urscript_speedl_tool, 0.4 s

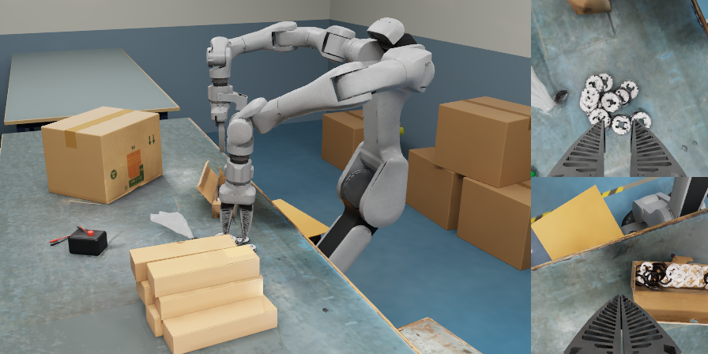R -159 682 2168, 0 100 0, 3 0 -100, 0. L -88 781 1651, -7 99 9, 100 7 -3, 45. Camera 832, 0 34 94, 100 0 0

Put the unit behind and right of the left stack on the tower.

speedl(in_tool([0.000, 0.000, 0.000, 0.00, 0.00, 0.00]), a=5) # right
rq_move(255) # right
speedl(in_tool([0.000, -0.076, 0.025, 0.12, 0.18, 0.36]), a=5) # left
rq_move(160) # left
